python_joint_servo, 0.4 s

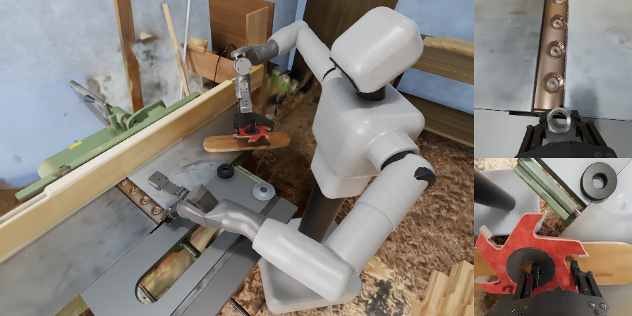R joints -37 98 35 -121 32 32 69, 303 -243 92, 1 36 -93, 100 -2 0, 46. L joints -72 34 77 -77 -79 48 3, 607 71 33, 51 -43 -75, -63 -77 1, 35. Camera 441 543 758, -9 -69 -72, -99 14 0
right.servo_j([-0.640, 1.709, 0.608, -2.107, 0.565, 0.554, 1.212])
right.gripper.move(0.046)
left.servo_j([-1.264, 0.589, 1.351, -1.343, -1.378, 0.833, 0.059])
left.gripper.move(0.035)

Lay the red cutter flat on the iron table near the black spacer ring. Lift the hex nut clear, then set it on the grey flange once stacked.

right.servo_j([-0.621, 1.670, 0.616, -2.095, 0.577, 0.551, 1.234])
right.gripper.move(0.000)
left.servo_j([-1.287, 0.608, 1.371, -1.309, -1.336, 0.814, -0.022])
left.gripper.move(0.000)
